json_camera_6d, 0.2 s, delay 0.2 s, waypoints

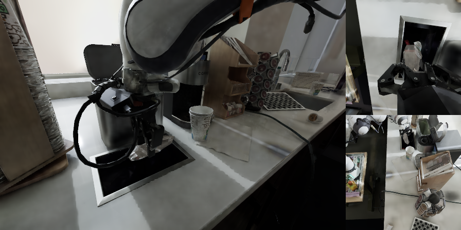R -76 96 399, -2 93 37, -64 -29 71, 53. Camera 320, 5 -91 -42
{"arm": {"position": [-0.076, 0.096, 0.399], "rotation": [-0.765, 0.225, -0.604, -0.644, -0.289, 0.708], "gripper": 0.053}}

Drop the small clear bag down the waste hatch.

{"arm": {"position": [-0.101, 0.094, 0.405], "rotation": [-0.758, 0.238, -0.608, -0.651, -0.342, 0.678], "gripper": 0.088}}
